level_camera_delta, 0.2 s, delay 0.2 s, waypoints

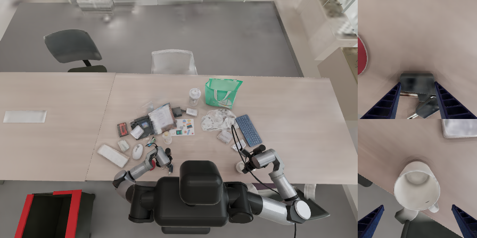R 489 1200 114, 0 100 0, 79 0 61, 103. L -101 1339 144, 1 100 0, 87 0 50, 53. Camera 1358, 0 93 36, 100 0 0

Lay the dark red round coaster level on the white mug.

R500526499499501500499 L492479500500500500550
